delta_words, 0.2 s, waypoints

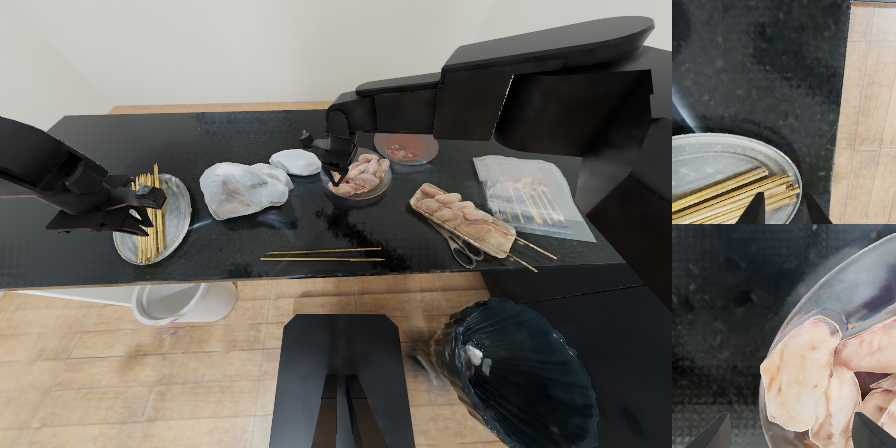R 8 396 383, -3 99 -10, 32 11 94, 55. L -372 317 173, 0 100 -2, 4 -2 -100, 17. Base. Camera 478, 0 87 50, 100 0 0

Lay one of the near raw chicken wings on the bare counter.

R down 1 away 3 tipaway 0 open 1 L right 0 tipaway 0 open 2 B500500500
